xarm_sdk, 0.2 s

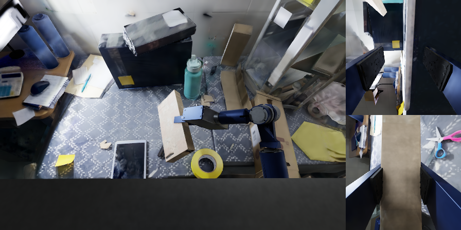R 458 -31 199, 33 66 -68, 12 -74 -66, 35. L 230 207 11, 100 -7 -1, -1 -1 -100, 57. Base. Head 0 57. Camera 120 2 776, 54 0 -84, 0 -100 0
right.set_servo_cartesian([457.5, -31.5, 199.0, -135.5, -18.9, -8.8])
right.set_gripper_position(350)
left.set_servo_cartesian([230.2, 207.0, 11.4, -90.7, -0.4, -93.8])
left.set_gripper_position(559)
base.move(0.0, 0.0, 0.0)
head.move(0.0, 57.0)

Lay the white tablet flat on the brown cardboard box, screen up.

right.set_servo_cartesian([457.4, -31.5, 198.8, -135.6, -18.8, -8.7])
right.set_gripper_position(0)
left.set_servo_cartesian([232.6, 207.1, 11.6, -90.8, -0.3, -93.9])
left.set_gripper_position(553)
